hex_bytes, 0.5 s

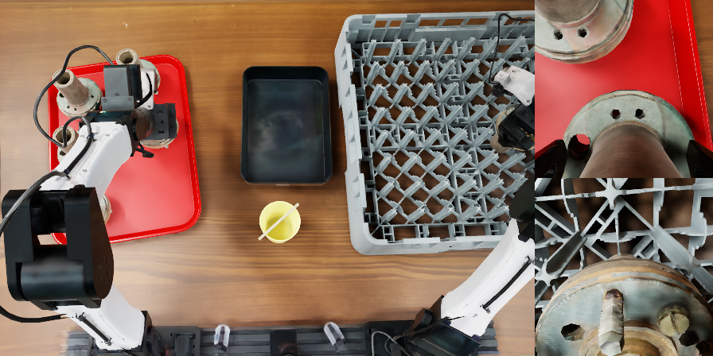R 493 804 360, 0 100 3, 72 -2 69, 93. L -234 840 390, -1 88 48, 100 0 3, 76. Camera 909, 0 95 30, 100 0 0

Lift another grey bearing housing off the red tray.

7FF80D7DA7C980E81073C80080080080080080032A
